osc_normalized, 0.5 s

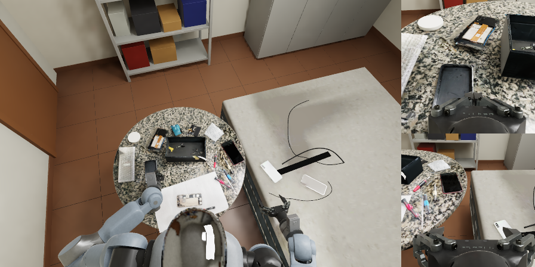R 302 -341 108, 78 21 -59, 27 -96 2, 103. L 437 271 11, 69 16 -71, 22 -97 0, 3. Camera 10 -14 1235, 49 3 -87, 7 -100 0

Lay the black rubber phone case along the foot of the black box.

[0.243, -0.104, -0.249, -0.030, 0.085, 0.099, -0.83, -0.032, -0.058, 0.329, -0.009, -0.004, -0.339, 1.00]
